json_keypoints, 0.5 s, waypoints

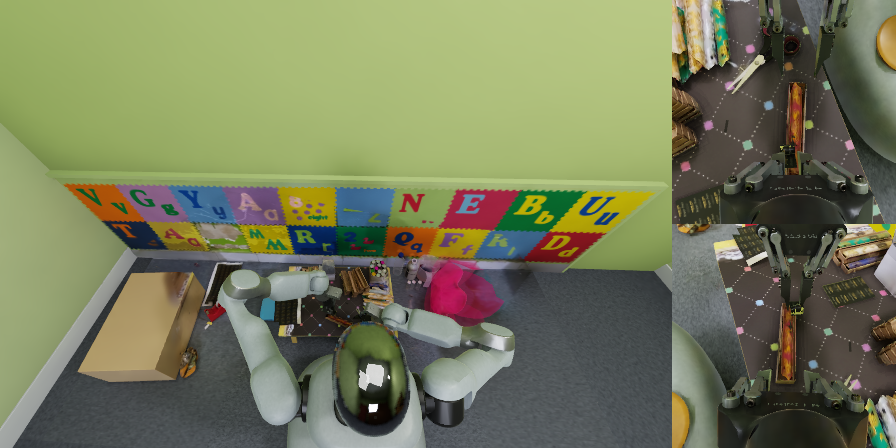R 370 -14 61, 23 53 -82, 92 -40 0, 39. L 420 81 59, -8 -19 -98, -93 37 0, 16. Camera -105 51 1352, 65 0 -76, -2 -100 -2
{"right": {"points": [343.1, -77.3, 159.0, 343.1, -2.4, 60.7, 397.3, -26.0, 60.5]}, "left": {"points": [429.3, 104.0, 176.8, 403.7, 87.5, 59.4, 436.9, 74.3, 59.4]}}

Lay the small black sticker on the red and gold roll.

{"right": {"points": [344.8, -73.4, 154.6, 345.6, 1.1, 56.1, 399.2, -22.5, 56.0]}, "left": {"points": [422.6, 94.8, 171.4, 397.9, 78.7, 53.9, 428.0, 65.6, 54.0]}}
